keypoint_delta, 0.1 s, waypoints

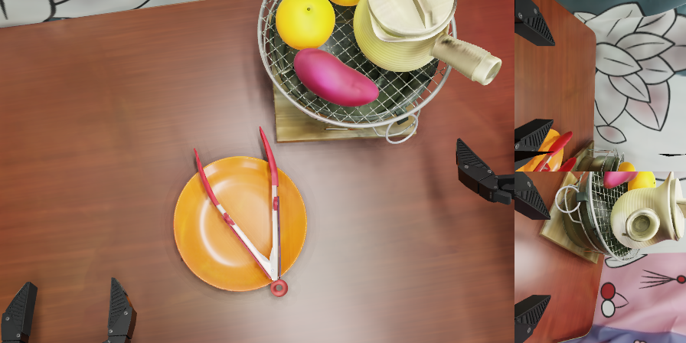R 311 786 212, -35 60 72, 90 1 43, 108. L -241 807 13, -3 31 95, 100 -5 5, 107. Camera 920, 0 98 18, 100 0 0

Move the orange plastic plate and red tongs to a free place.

L516502495494499497519515498
